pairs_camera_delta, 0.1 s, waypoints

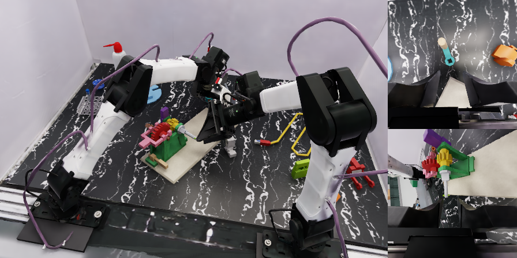R 29 23 865, -86 28 44, 49 16 86, 39. L 58 -126 1103, 14 3 99, 97 19 -14, 63. Camera 716, 0 -72 -69

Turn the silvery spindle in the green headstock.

R: position x=-14 y=-8 z=-3 rotation rx=+0.4 ry=-1.6 rz=-0.9 grip=+1 | L: position x=+0 y=+0 z=+1 rotation rx=-0.3 ry=-0.2 rz=+0.3 grip=+1
